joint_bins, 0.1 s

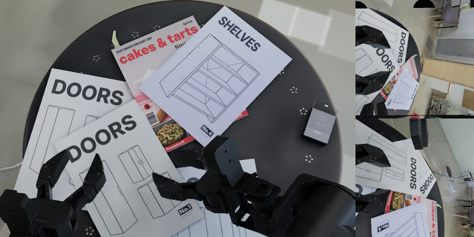R joints -37 -44 62 -114 -65 40 2, 374 63 52, 17 75 -64, 86 -43 -28, 61. L joints 52 9 2 -149 21 25 16, 336 224 105, 88 3 -47, 11 -98 16, 61. Camera 197 -8 941, 30 9 -95, 27 -96 0

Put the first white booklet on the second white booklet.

128 128 128 129 129 127 129 142 128 127 122 125 139 136 148 143
